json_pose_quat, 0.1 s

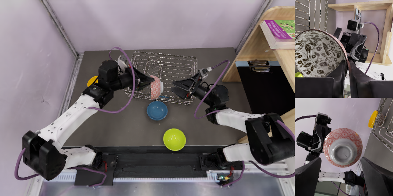R 299 -80 243, 55 82 13, 24 0 -97, 74. L 298 25 293, 53 -80 -29, 3 -32 95, 5. Camera -110 20 854, 49 3 -87, 0 -100 -4
{"right": {"position": [0.299, -0.080, 0.243], "rotation": [0.696, -0.645, 0.129, -0.289], "gripper": 0.074}, "left": {"position": [0.298, 0.025, 0.293], "rotation": [0.557, 0.783, 0.173, 0.217], "gripper": 0.005}}

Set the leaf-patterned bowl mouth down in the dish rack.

{"right": {"position": [0.300, -0.080, 0.243]}, "left": {"position": [0.299, 0.025, 0.291], "rotation": [0.553, 0.785, 0.173, 0.219], "gripper": 0.000}}
